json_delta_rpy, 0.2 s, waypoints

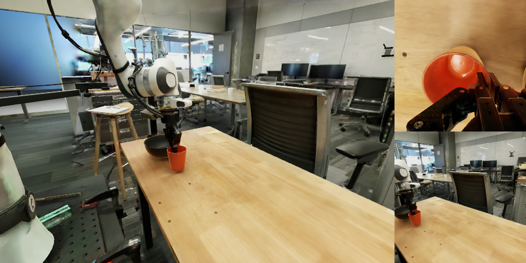R 458 213 77, 0 -15 -99, -1 99 -15, 6. Camera 186 -418 395, 49 80 -33, 85 -52 0

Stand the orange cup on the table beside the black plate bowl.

{"arm": {"position": {"x": 4.5, "y": 2.6, "z": -6.9}, "rotation": {"roll": 0.2, "pitch": 0.1, "yaw": -0.1}, "grip": 0.00}}
